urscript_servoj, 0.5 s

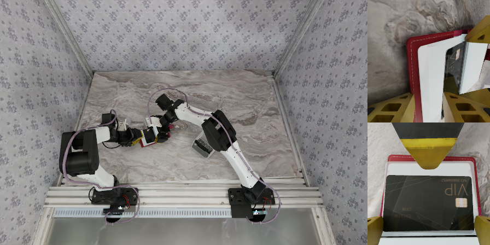R joints 45 141 113 -42 -38 -60, 308 152 21, -25 62 -74, 93 37 0, 84. L joints 6 92 36 -17 44 -22, 281 221 20, 28 -66 -70, 26 -65 72, 23. Camera -167 -1 955, 50 0 -87, 0 -100 0
servoj([0.7860, 2.4674, 1.9739, -0.7307, -0.6577, -1.0421]) # right
rq_move(23) # right
servoj([0.0972, 1.6042, 0.6216, -0.3015, 0.7760, -0.3834]) # left
rq_move(191) # left

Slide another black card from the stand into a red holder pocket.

servoj([0.8217, 2.5086, 2.1073, -0.8506, -0.5661, -1.0342]) # right
rq_move(31) # right
servoj([0.0963, 1.6125, 0.6162, -0.3097, 0.7403, -0.3833]) # left
